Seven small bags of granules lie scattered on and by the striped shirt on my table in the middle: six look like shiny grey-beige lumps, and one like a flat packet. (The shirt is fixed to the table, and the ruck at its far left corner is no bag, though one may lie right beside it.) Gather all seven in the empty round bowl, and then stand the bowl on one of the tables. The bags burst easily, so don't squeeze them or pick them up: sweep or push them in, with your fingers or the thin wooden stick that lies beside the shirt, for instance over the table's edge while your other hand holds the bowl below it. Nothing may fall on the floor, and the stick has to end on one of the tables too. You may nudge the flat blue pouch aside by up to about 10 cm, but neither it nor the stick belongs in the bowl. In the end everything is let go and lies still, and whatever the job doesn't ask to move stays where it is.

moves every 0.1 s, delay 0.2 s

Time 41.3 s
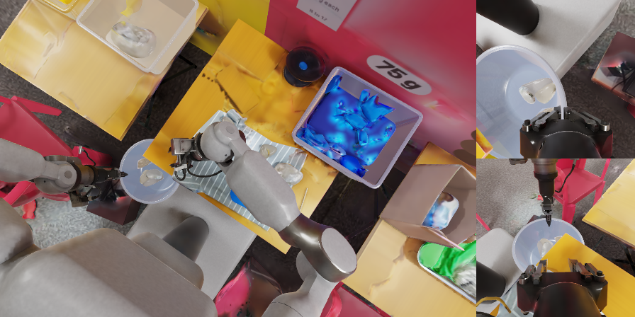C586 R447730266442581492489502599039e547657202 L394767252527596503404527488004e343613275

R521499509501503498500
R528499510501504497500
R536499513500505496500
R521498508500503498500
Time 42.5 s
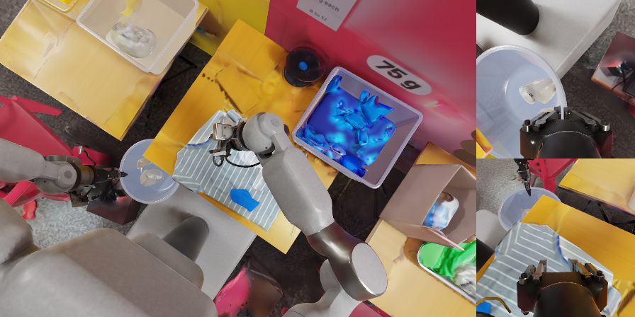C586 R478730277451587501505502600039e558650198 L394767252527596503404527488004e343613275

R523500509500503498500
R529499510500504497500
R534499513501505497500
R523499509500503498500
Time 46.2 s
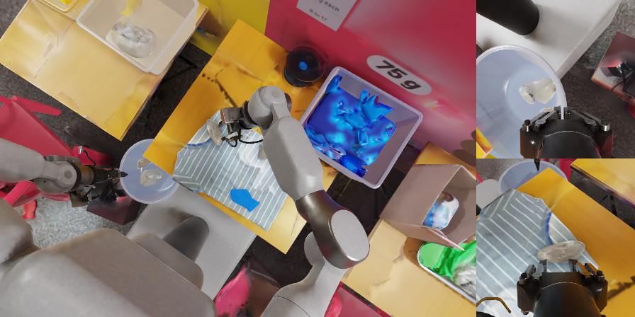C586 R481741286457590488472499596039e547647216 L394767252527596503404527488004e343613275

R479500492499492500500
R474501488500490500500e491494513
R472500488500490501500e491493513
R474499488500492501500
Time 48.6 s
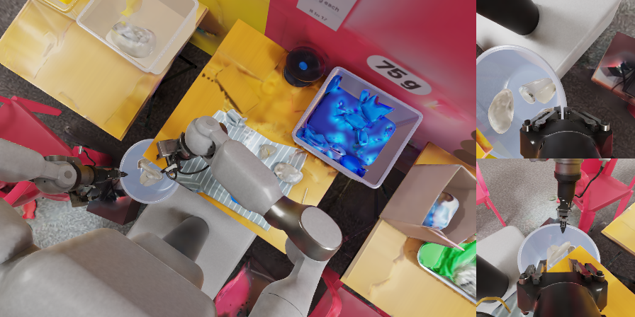C586 R434733259442579480470502595039e541655213 L394767252527596503404527488004e343613275

R510494497500503499500
R507494499
R506495500500501499500
R506496499500502499500
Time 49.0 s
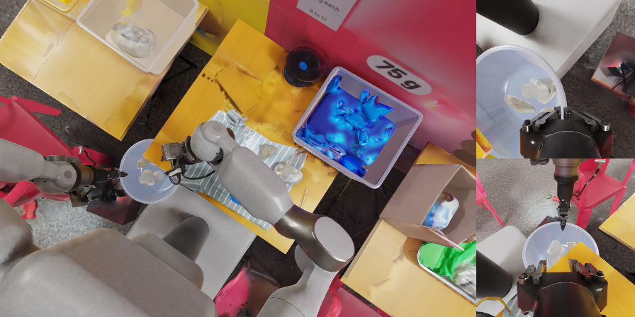C586 R439731258442580482474503597039e545655208 L394767252527596503404527488004e343613275

R505496499
R505496499500501499500
R505496499
R503497500500501500500
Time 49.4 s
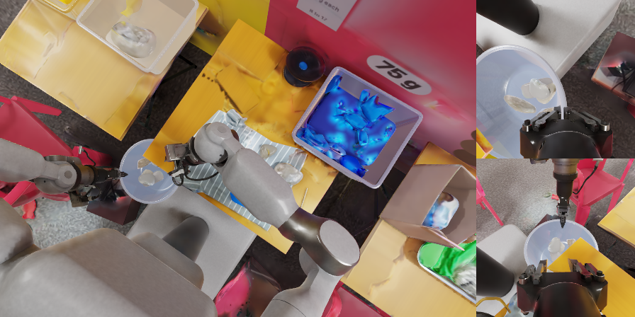C586 R441731257443581483476504597039e547654207 L394767252527596503404527488004e343613275

R501498500
R499498499
R498499499
hold
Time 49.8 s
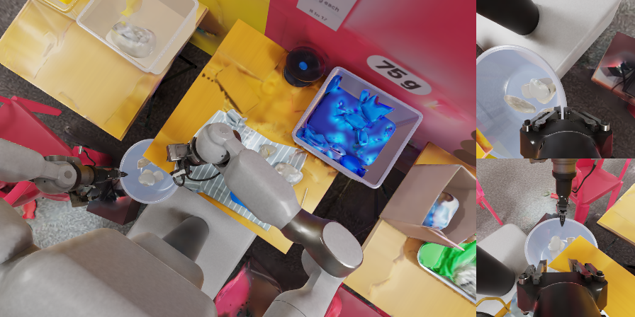C586 R443730257444581483477504597039e549653206 L394767252527596503404527488004e343613275

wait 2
R514499498500503498500
R529499496500505497500
R535500497500506496500
R534499498500506496500
R534499497500506496500
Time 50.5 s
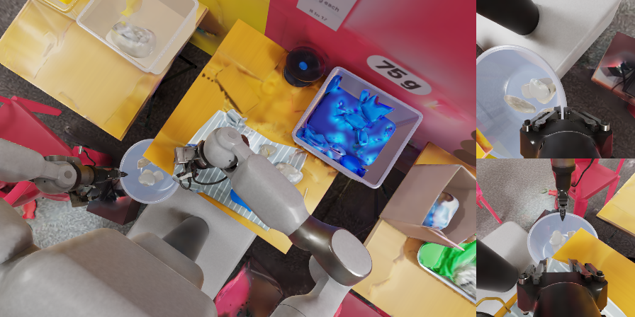C586 R452730256446583486484506599039e554652201 L394767252527596503404527488004e343613275

R536499497500507496500
R522499498501504498500
R523499498501504498500e509498483
R530499496500505497500
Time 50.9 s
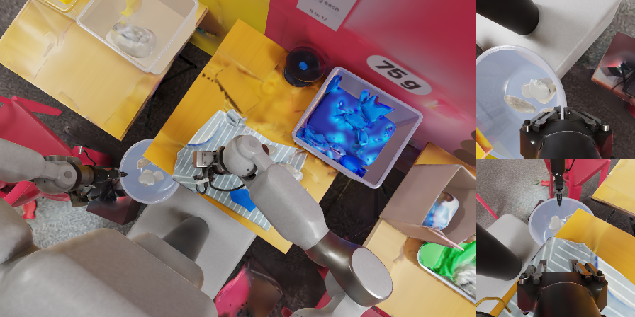C586 R464730255449585491493506600039e561648193 L394767252527596503404527488004e343613275

R537500495499507496500
R522499497500504497500
R523499498500504497500
R530499497500505497500
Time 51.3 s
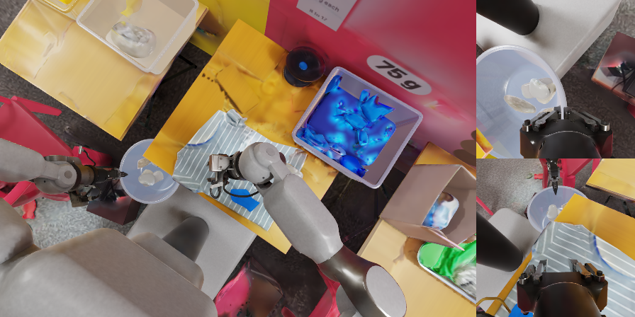C586 R475730253452587494500507600039e565646186 L394767252527596503404527488004e343613275

R538500497500507496500
R523499499500504497500
R523499498500504497500
R531499497500506497500e506495480
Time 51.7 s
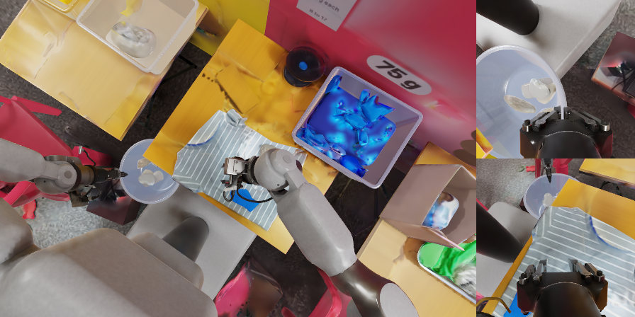C586 R487730252455589497508507599039e569643179 L394767252527596503404527488004e343613275

R538500497500507496500e507494476
R522500497500504498500
R522500496500504498500
R530500495500506497500
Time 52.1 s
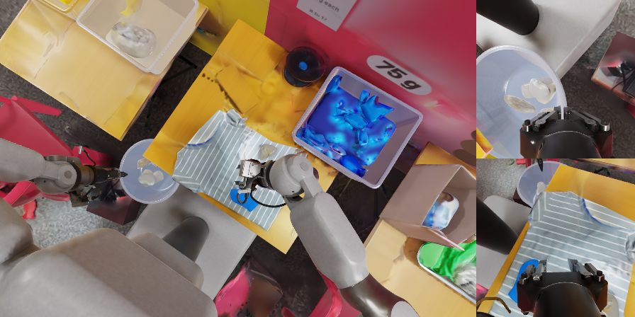C586 R500730251460591501516506598039e572640172 L394767252527596503404527488004e343613275

R537500496500507496500
R522499497500504497500
R523499498500504497500
R531499497500505497500
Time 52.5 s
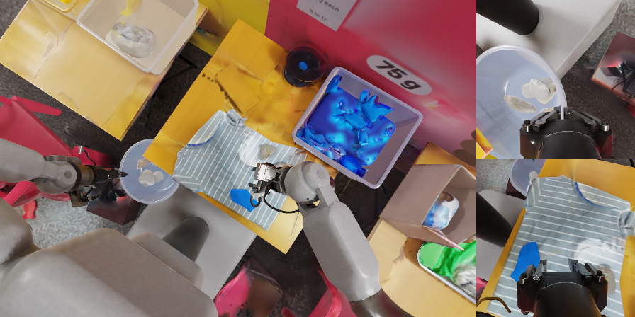C586 R511730249464593503524506597039e574637166 L394767252527596503404527488004e343613275

R539500497500507496500
R525500499500505497500
R525500498499505497500
R532500497500506496500
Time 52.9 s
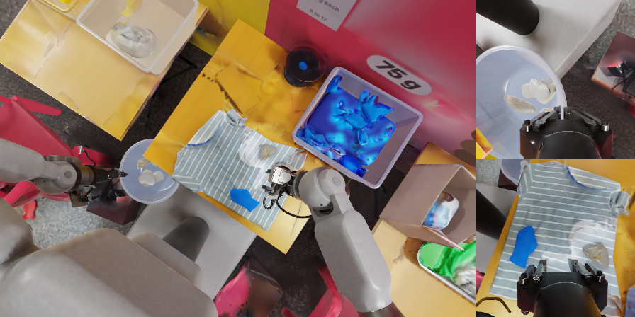C586 R521730248468594506531505595039e575634161 L394767252527596503404527488004e343613275

R541500497500507495500
R526500498500505497500e499500490
R526500498500505497500e499500491
R531501495499506497500
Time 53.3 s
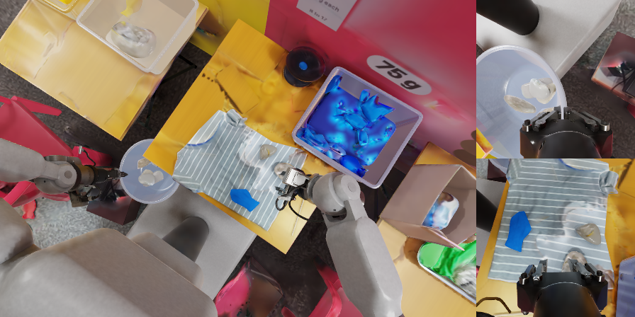C586 R534730247474596508539503592039e576631156 L394767252527596503404527488004e343613275

R537501495499507496500
R526500498500505497500
R522500498500504498500
R521500498500504498500
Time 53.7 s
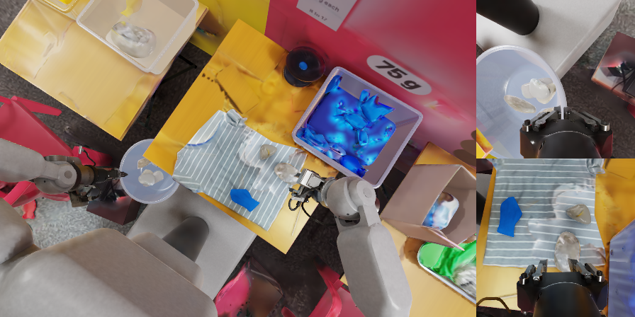C586 R545730245478597509546502589039e576630153 L394767252527596503404527488004e343613275

R521500498500504498500
R516499499500503498500
R514499500
R512499500500502499500
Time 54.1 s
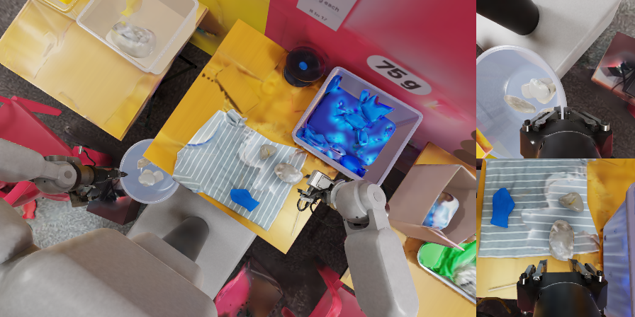C586 R552730245481598510550501587039e576629151 L394767252527596503404527488004e343613275

R512500499
R510500499499502499500
R510500499
R509499499500501499500
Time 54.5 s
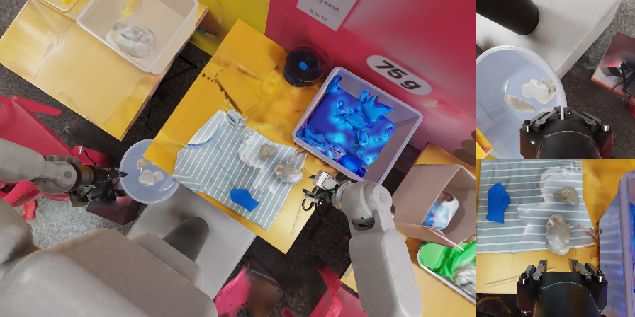C586 R555730244482598510552501586039e576628151 L394767252527596503404527488004e343613275

R508500499
R505500500
R503500501
R503499501
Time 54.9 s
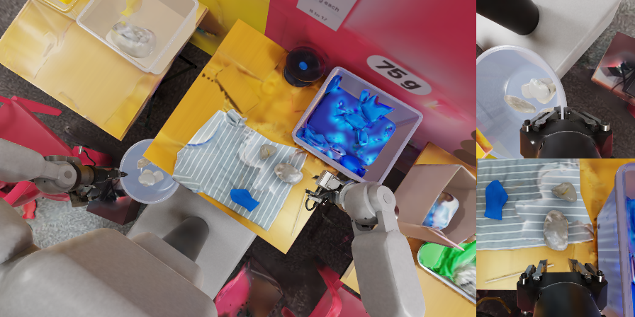C586 R557730244482598510552501585039e577628150 L394767252527596503404527488004e343613275

R503500501
R503500500
hold
hold
hold
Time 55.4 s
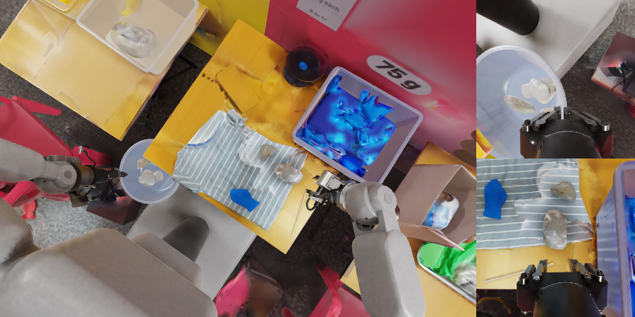C586 R558730244483598510552500585039e576628151 L394767252527596503404527488004e343613275

R500508501
R499517501
R496522499
R496523498
R496520500
R496518499
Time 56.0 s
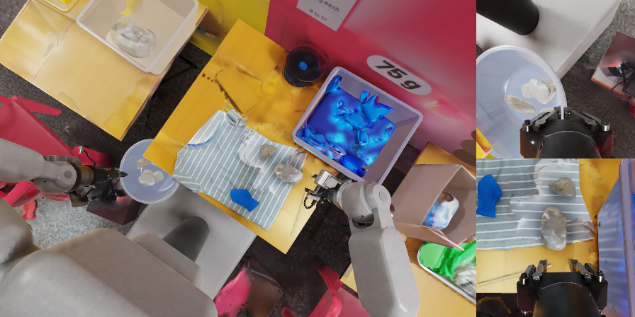C586 R558736245483598511553500585039e576630152 L394767252527596503404527488004e343613275

R490511503500496500500
R483506507500492500500
R475501511500490501500
R472500512500489501500
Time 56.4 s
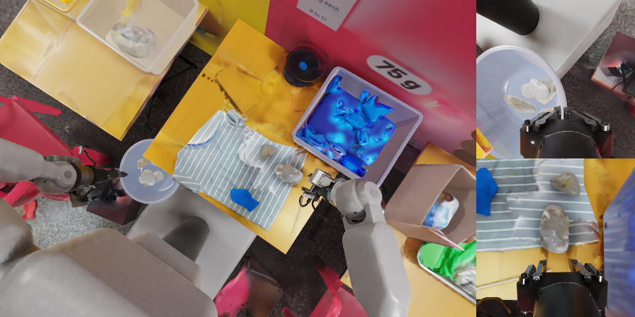C586 R555742246483598510549499587039e575633155 L394767252527596503404527488004e343613275

R468500513500489501500
R464500513500489502500e494514517
R472500509500492502500e494512511
R471500507500493503500
